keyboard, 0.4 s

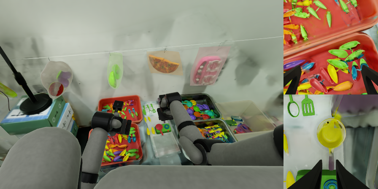R 128 692 482, -7 96 27, 98 2 18, 21. L -117 610 377, 8 88 47, 98 1 -18, 89. Base. Camera 739, 0 71 70, 100 1 0

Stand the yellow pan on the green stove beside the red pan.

R> d1 f7 w3
